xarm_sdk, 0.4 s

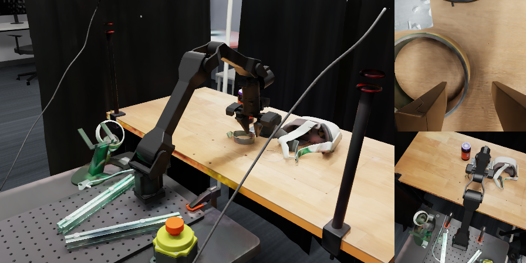R 468 79 44, 16 2 -99, 17 -98 1, 36. Camera -386 -706 547, 56 72 -40, 79 -61 0
arm.set_servo_cartesian([468.0, 79.4, 44.2, 179.6, -9.4, 10.1])
arm.set_gripper_position(356)

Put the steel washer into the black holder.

arm.set_servo_cartesian([465.5, 79.1, 59.4, 179.6, -9.4, 10.2])
arm.set_gripper_position(354)
